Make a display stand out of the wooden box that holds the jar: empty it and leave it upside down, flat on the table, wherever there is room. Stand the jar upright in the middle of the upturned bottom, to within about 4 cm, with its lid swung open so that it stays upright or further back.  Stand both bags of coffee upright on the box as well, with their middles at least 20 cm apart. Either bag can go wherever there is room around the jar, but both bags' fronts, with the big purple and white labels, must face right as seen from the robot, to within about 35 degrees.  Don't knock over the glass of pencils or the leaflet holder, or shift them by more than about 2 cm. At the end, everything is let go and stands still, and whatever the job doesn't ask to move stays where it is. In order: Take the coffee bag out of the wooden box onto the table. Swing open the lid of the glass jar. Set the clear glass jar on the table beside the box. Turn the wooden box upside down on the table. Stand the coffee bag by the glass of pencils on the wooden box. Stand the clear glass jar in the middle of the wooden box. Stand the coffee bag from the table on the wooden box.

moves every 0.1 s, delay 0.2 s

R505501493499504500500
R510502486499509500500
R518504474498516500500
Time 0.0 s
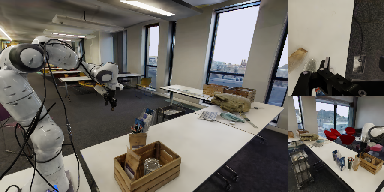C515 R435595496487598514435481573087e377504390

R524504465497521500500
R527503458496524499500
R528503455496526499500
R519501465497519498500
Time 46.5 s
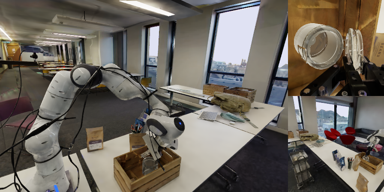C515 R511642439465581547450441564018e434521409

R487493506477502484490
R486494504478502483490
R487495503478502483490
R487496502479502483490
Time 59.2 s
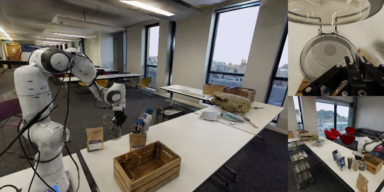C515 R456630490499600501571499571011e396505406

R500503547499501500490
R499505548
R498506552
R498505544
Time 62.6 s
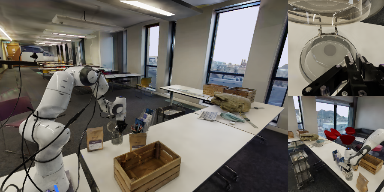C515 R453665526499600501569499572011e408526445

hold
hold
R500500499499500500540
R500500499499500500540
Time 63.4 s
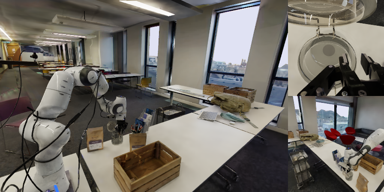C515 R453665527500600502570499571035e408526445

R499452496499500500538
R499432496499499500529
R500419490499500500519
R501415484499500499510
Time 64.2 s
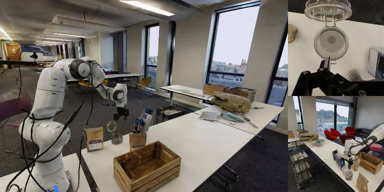C515 R454635525498600502571500571087e403515431

R504492435499501499500
R502498448
R502499451500499499500
R503499451
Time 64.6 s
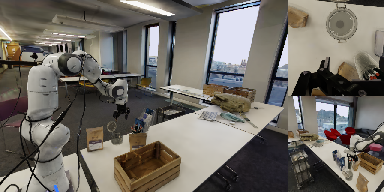C515 R457627509498600501574501568087e400509419

R506499447501499498500
R505498456
R505498455502499498500
R505498454503499498500
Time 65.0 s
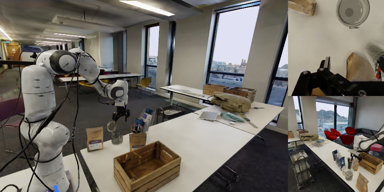C515 R458626497497600499575503566087e398507411

R507498449503499498500
R506499457503498497500
R505498456503498497500
R504498455502498497500
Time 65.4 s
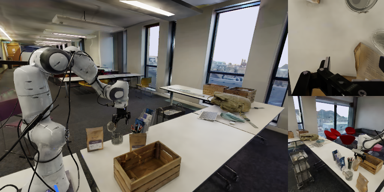C515 R460626484497600499577503564087e395505403

R505498451502498498500
R505499459503498498500
R505499458503498498500
R504499456502498498500
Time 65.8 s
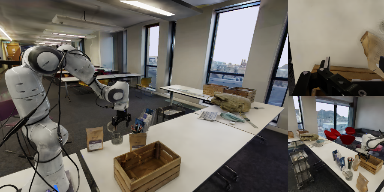C515 R463625472497600499578503563087e392504395

R505499451502499497500
R503499459502498498500
R503499458502498498500
R503500456502498498500
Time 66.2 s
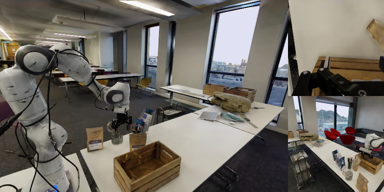C515 R465625460498600499579502561087e389504389

R503501451502499498500
R501501459
R501501458
R501502457501498498500
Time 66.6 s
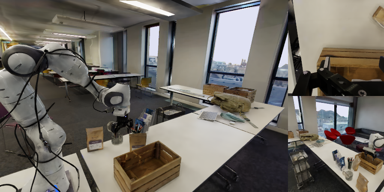C515 R467624448498600500580502559087e385504383

R502504452
R501504460501498499500
R501505459
R501506458501498499500
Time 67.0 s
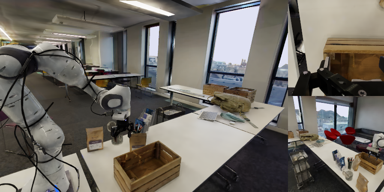C515 R469625436499600500581501558087e381505378

R502508453501499499500
R501507462
R501508463
R501508467501498498500
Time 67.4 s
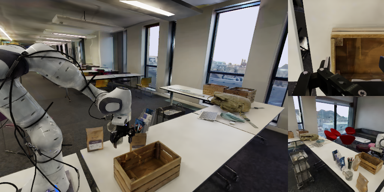C515 R471626426498600500582501557087e378506375

R501509468501498498500
R502509471501498498500
R502508476502497498500
R501506485502497497500
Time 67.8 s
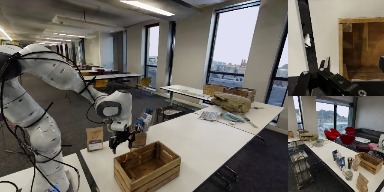C515 R472628414497600500584502555087e376506374

R501506489501497497500
R501506490501497497500
R502507490501496497500
R502507489502496497500
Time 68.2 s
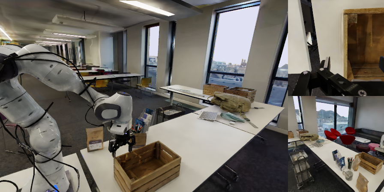C515 R473629409497600500584503554087e376507374

R502507489501497497500
R502508489501497497500
R502507490501497497500
R502507493501497497500
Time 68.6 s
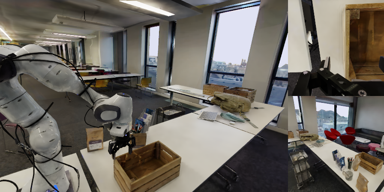C515 R473630406497600500584502554087e375507373

R501506496501496497500
R501506498501496497500
R501505498501496497500
R501505498501496497500
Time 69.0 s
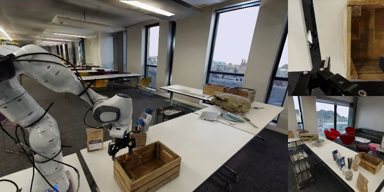C515 R473630405497600501584502554087e375507373

R500504498501497498500
R500503499
hold
hold
